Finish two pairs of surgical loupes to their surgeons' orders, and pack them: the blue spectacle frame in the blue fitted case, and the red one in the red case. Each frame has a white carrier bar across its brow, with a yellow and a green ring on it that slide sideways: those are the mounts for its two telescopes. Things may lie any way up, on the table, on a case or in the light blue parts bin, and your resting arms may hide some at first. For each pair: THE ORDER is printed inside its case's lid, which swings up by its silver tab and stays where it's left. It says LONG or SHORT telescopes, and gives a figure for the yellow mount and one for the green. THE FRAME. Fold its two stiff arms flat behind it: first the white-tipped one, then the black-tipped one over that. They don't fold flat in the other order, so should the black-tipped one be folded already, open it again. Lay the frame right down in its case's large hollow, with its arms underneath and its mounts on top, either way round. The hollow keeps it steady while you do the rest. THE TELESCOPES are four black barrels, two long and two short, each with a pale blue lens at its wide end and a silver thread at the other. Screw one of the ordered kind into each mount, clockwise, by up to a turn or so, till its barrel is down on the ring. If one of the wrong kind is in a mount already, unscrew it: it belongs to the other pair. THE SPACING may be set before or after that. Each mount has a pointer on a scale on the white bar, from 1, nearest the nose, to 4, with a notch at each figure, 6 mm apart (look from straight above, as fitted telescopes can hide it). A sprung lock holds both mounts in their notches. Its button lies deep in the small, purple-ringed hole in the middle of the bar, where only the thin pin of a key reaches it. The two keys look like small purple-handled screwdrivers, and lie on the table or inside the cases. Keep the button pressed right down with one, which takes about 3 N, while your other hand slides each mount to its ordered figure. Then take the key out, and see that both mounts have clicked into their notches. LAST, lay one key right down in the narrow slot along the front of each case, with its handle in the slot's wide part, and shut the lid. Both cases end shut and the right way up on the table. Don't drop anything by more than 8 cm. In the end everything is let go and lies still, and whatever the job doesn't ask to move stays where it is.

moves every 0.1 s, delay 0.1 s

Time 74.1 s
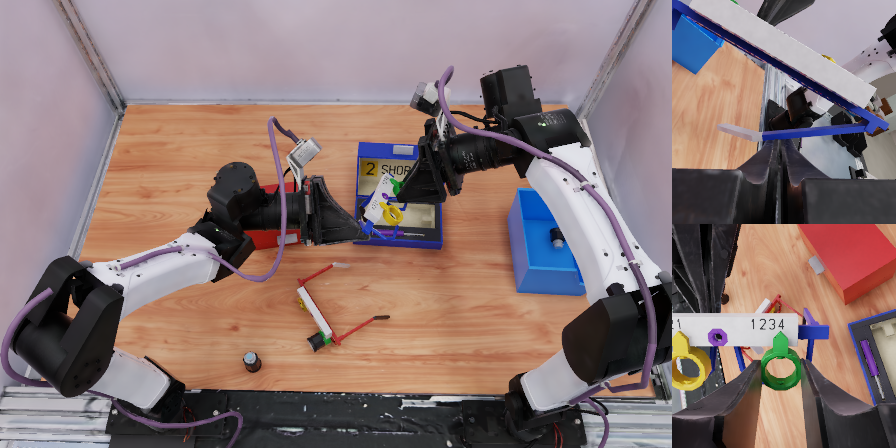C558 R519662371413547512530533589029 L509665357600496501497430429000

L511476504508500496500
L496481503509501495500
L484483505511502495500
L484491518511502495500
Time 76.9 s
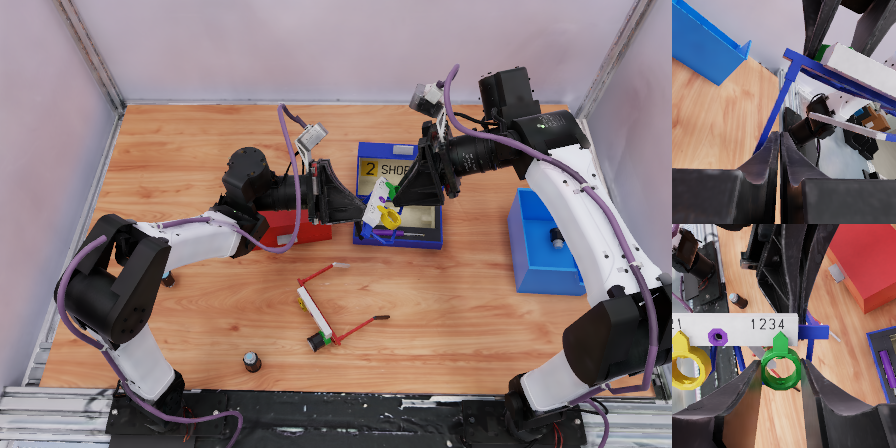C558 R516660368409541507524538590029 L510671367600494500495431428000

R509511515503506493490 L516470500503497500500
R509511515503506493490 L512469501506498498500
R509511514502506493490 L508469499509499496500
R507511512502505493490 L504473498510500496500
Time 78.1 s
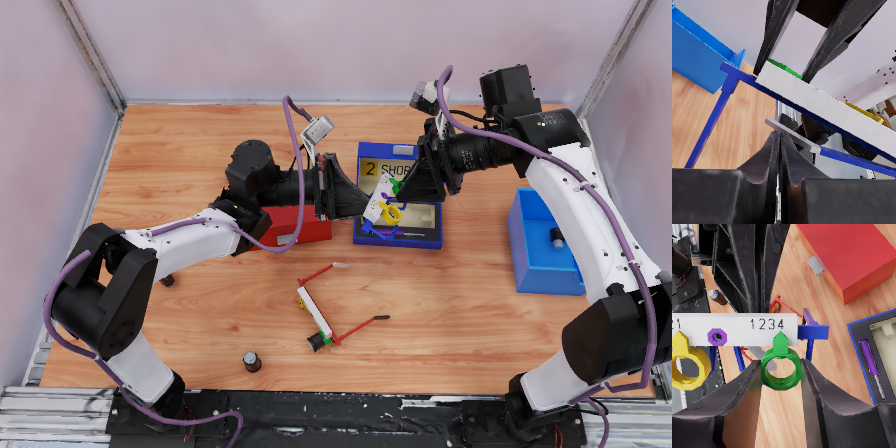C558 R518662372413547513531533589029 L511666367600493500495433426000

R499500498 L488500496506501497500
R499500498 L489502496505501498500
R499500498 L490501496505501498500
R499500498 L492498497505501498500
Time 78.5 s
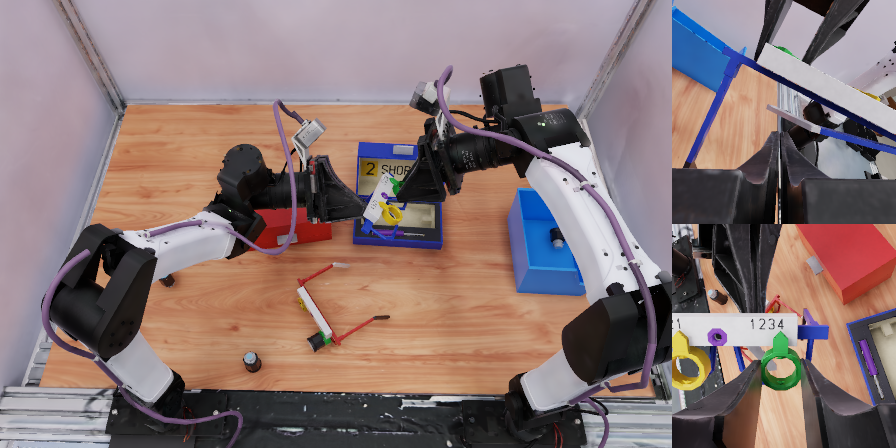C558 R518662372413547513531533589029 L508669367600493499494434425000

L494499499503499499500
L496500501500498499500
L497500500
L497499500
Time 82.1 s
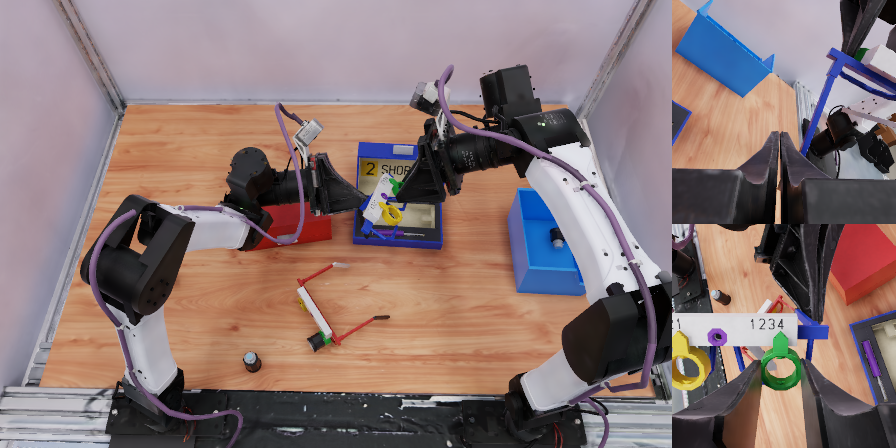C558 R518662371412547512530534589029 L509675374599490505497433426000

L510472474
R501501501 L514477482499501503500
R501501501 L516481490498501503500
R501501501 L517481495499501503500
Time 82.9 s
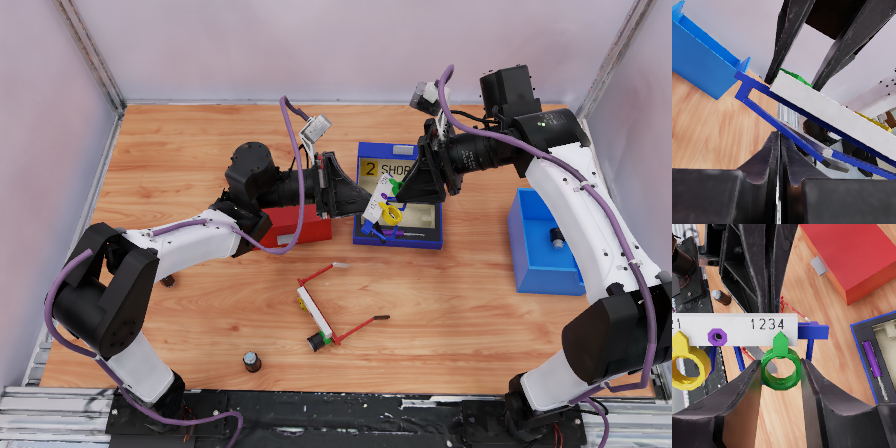C558 R518662371412547512530534589029 L512667369600493505499431428000

L506483495507503498500
L506484495507503498500
L499487494508504497500
L493490493509505496500
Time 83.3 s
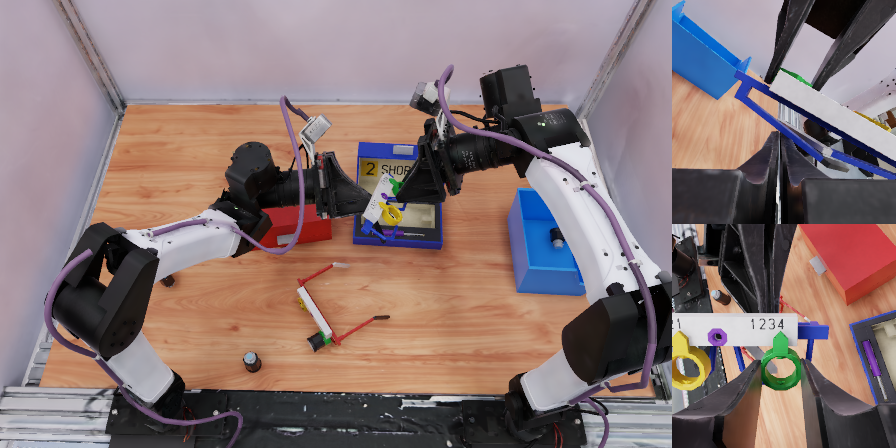C558 R518662371412547512530534589029 L513667369600493505498431427000

L491491493509505496500
L488495493509504496500
L487501493507503497500
L488505494505503498500
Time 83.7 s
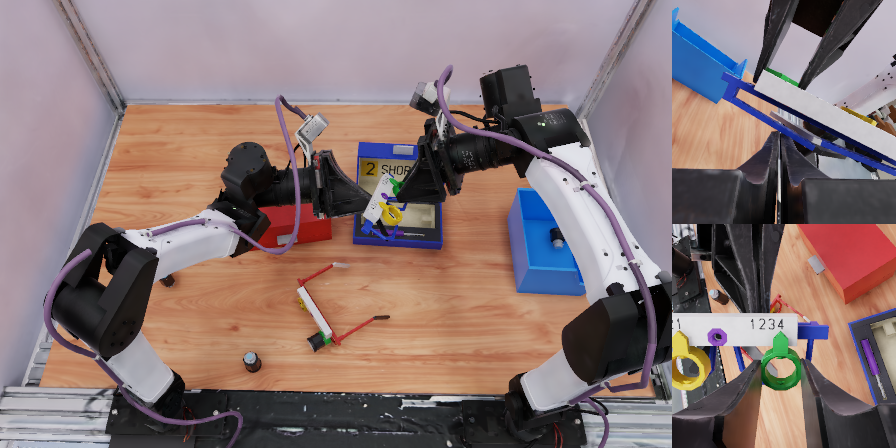C558 R519663372413548513531534589029 L511665368599489502495436423000

L489508495502503500500
L491510496
L493510496
R499498499 L495511498497501501500
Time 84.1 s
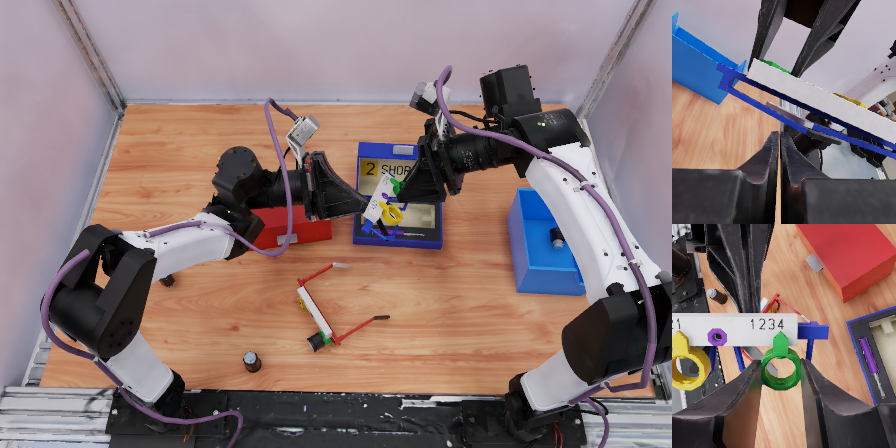C558 R519663372413548513532534589029 L508666367599488501493438422000

L497511501496499502500
L498511501496499502500
L498510501496500502500
L498510501496500502500
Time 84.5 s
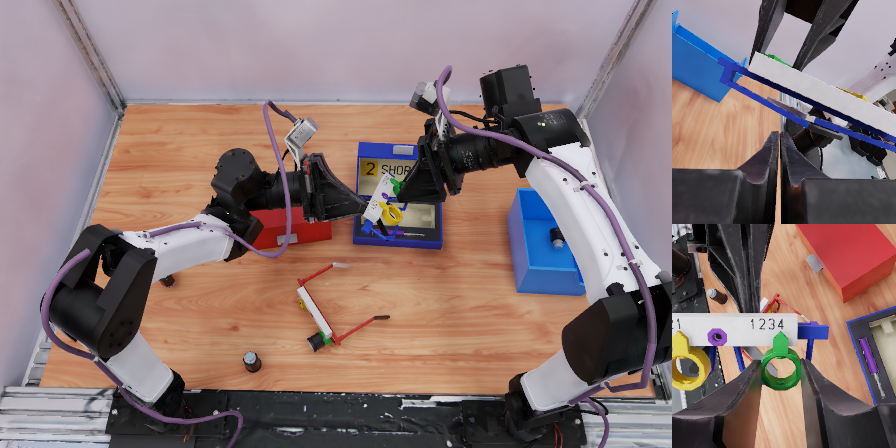C558 R519663372413548513531534589029 L508666367599488501494438422000

R499499499 L498510501496500502500
L498510500496500502500
L498510501496500502500
L498509500496500502500
L499507500497500502500
L500506500497500501500
L500505500
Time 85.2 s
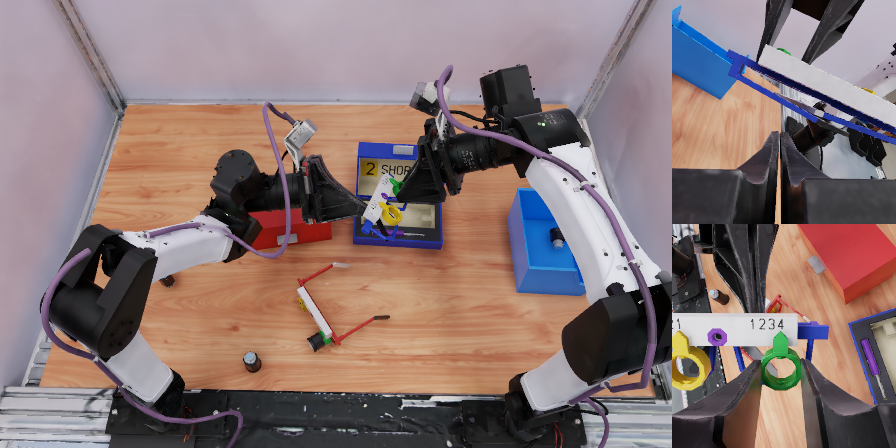C558 R518662371413547512531534589029 L507668367599489502495436423000

L500503500
hold
hold
hold
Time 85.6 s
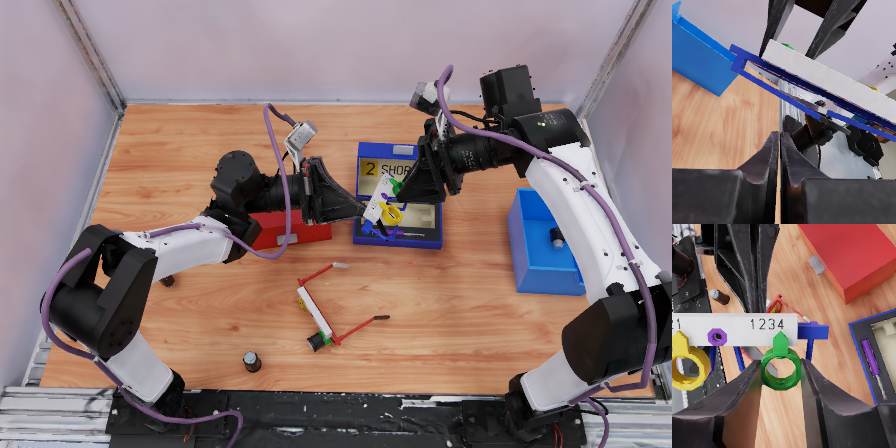C558 R518662371413547512531534589029 L507668367599490502495435424000

L495511504493493503514
L490521508487486506507
L480533510479475511513
L473535512477467514500
R503510510499506495490 L467536513479461519516
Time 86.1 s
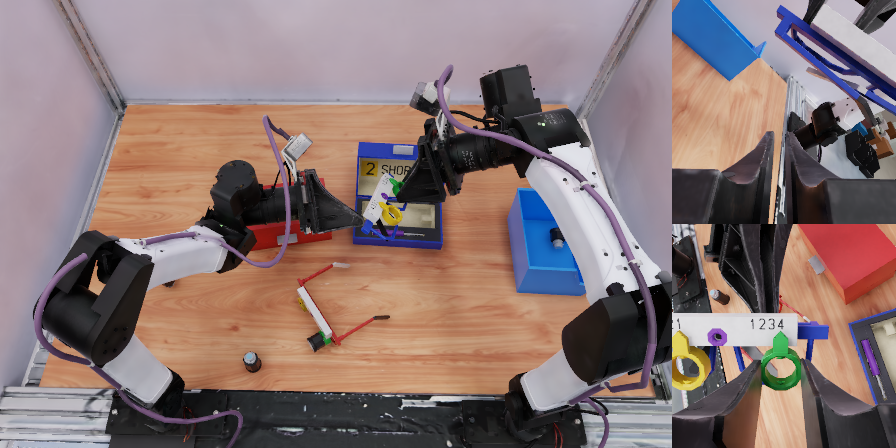C558 R518662371413547512531534589029 L503678367598501518512423438013

R506520520499512491490 L464540516480459524510
R512539531494523484490 L461548518482458531516
R518557541489532478490 L459556516482459537510
R521569546486540475490 L457561512485461543516
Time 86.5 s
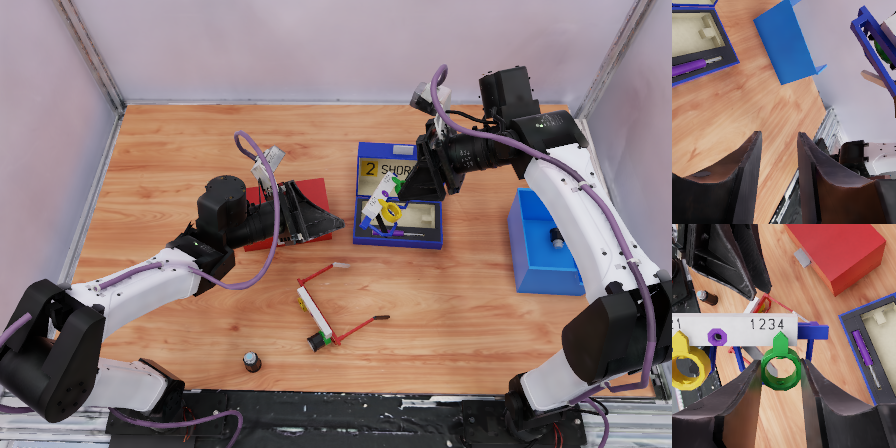C558 R521669376419556521545535582029 L493687371581528551550421464032

R523573550487545474490 L454558512489463546510
R525574552490549475490 L453546514495466549515
R527571553494552476490 L451537517500469550509
R528568555500554478490 L451536517503472552515
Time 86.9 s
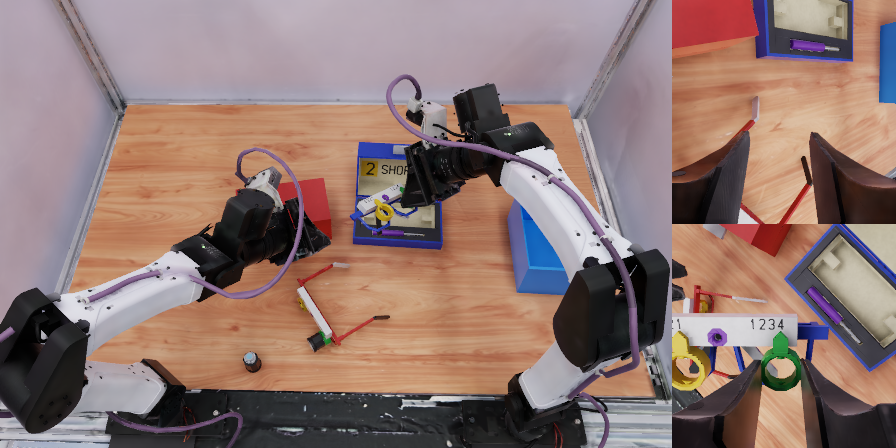C558 R527693387450579537583530547029 L482706373538565566588452496050

R529565556504555479490 L450535515506475554509
R528558553509552482490 L455526513508480548511
R527551552512549484490 L461514513510485542505
R521538541513537488490 L476499514510490526500
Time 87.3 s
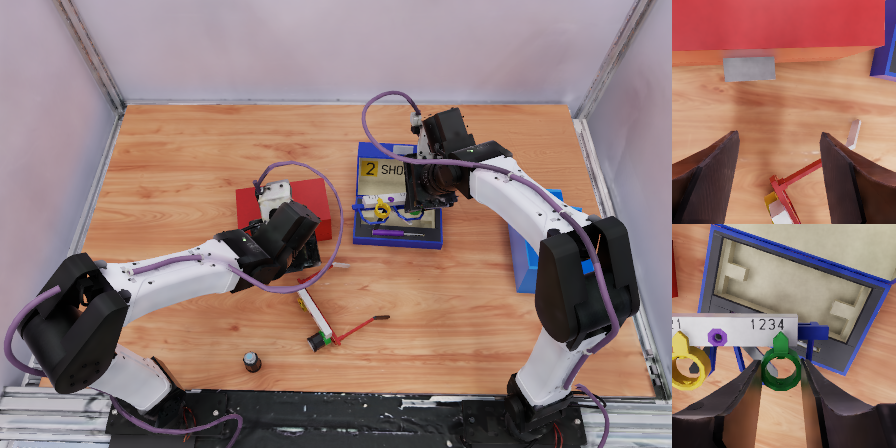C558 R533713397483585549599515508029 L471718374496571570599494511062

R516528532512526492490 L491488514509495513500
R511516518509515495490 L500484512508498505500
R507509509505509496490 L503484510506499502500
R505503506504506496490 L504486508505500502500
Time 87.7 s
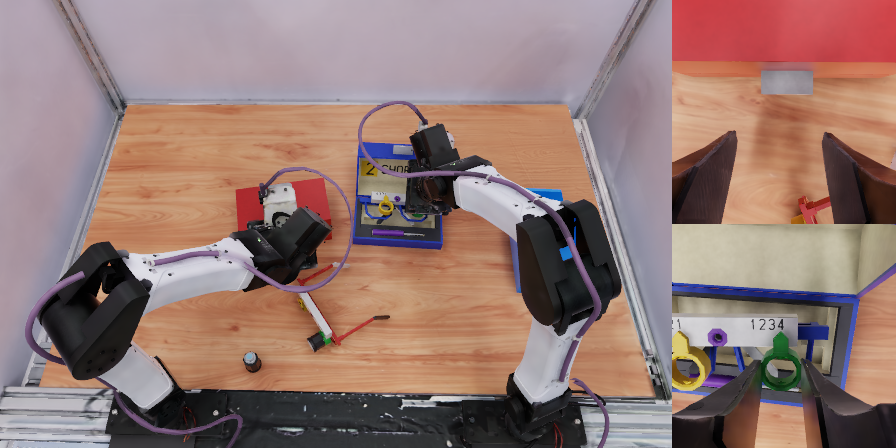C558 R535719400492584553599512496029 L468718376490568572599500514062

R505502506504505496490 L504486508505500502500
R505502506504504495490 L504486508505500502500
R505502506504504495490 L504487507505500502500
R505502506504504495490 L504489506504500502500
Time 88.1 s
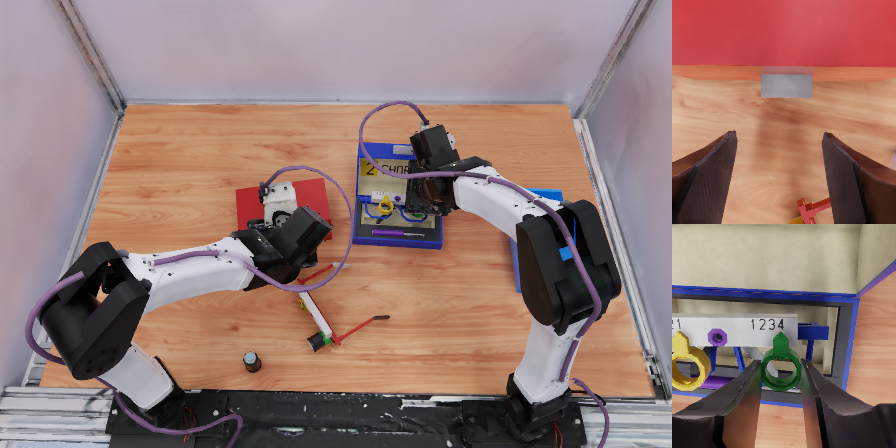C558 R535719400493584553599512495029 L469715377490566574599500514062

R505502506504504495490 L501494503502500502500
R505502506503503496490 L499499501
R505502504503503496490 L498502499
R505502503502502498490 L498503499
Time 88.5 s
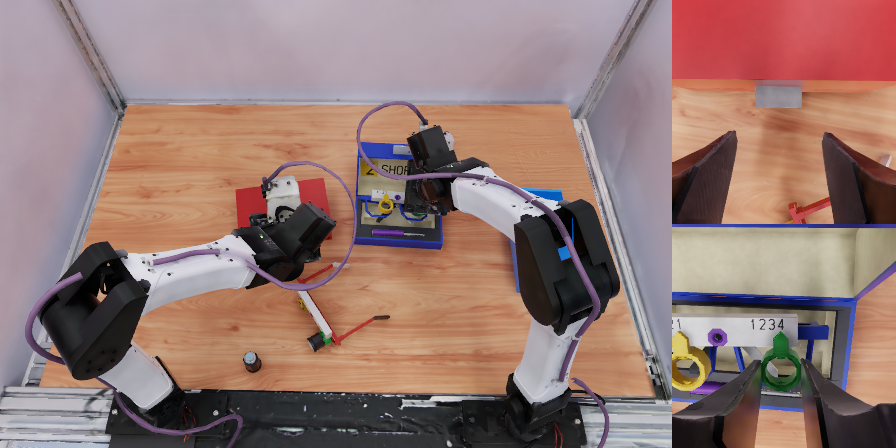C558 R536720401496583556599509493029 L470714378489564576599501514062

R503501501 L499502499
hold
R500498501
hold
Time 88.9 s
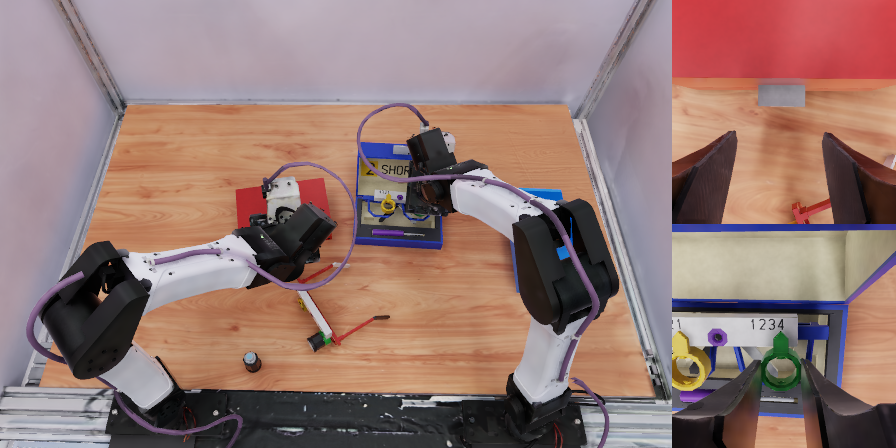C558 R537720402498582557599508492029 L469714378488565575599502514062

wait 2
R499501500499500500490
R499504500
R499506500498500499490
R498508500
R498508501497500499490
R498507501
R498503502
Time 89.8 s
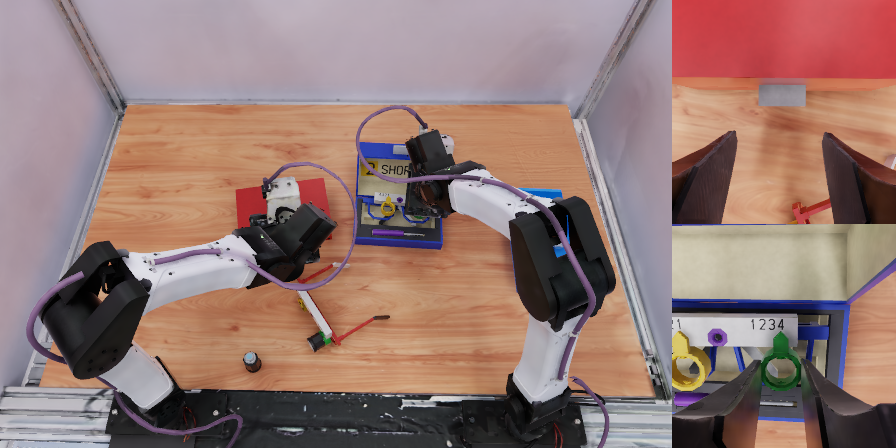C558 R537723401499584554599507492029 L469714378488565575599502514062

R498500502
R497498502
R497498502
R498498502
R498498502
R498498502
R498498502
R498497503
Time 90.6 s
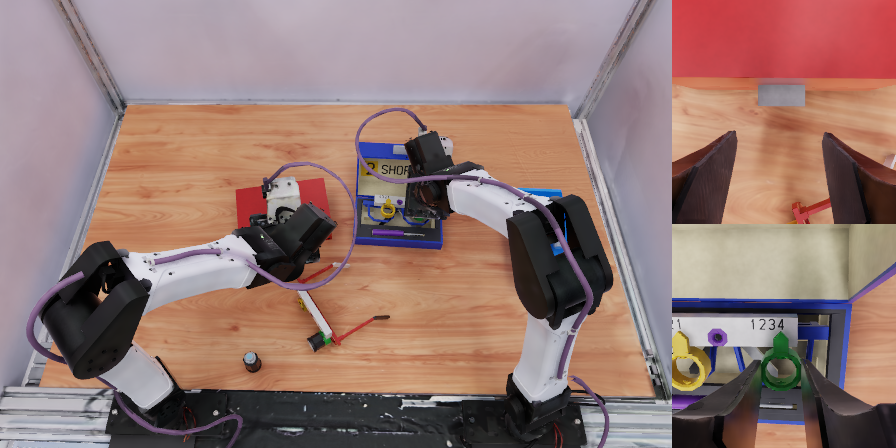C558 R537724401499584554599507492029 L470714378488565575599501514062

R498497503
R499497502
hold
R501501498
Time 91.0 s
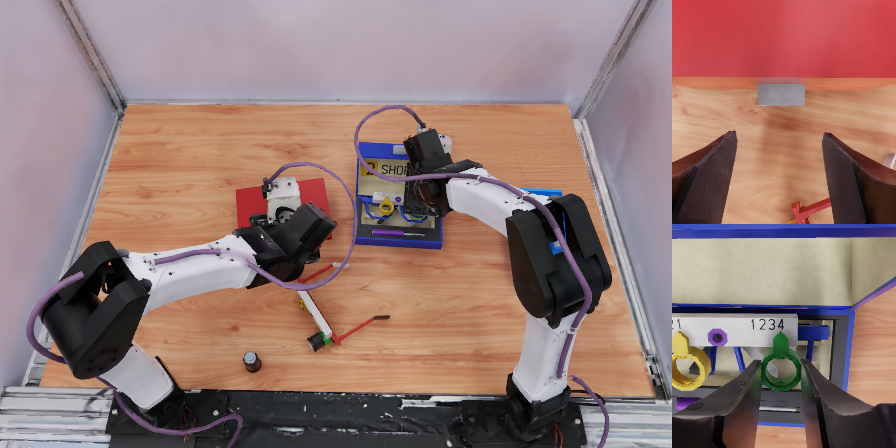C558 R536723402499584555599507492029 L470715378488565575599501514062

R501501498
hold
hold
hold
